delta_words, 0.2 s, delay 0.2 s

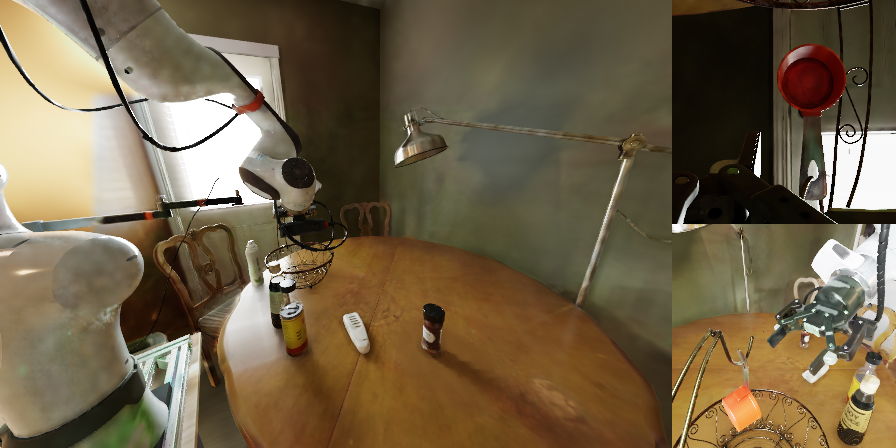R -166 158 700, -25 47 85, -96 -2 -27, 88. Camera 466, -2 27 96, 100 6 0

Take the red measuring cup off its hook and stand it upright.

R left 6 down 41 away 47 tipnear 2 cw 1 tipright 1
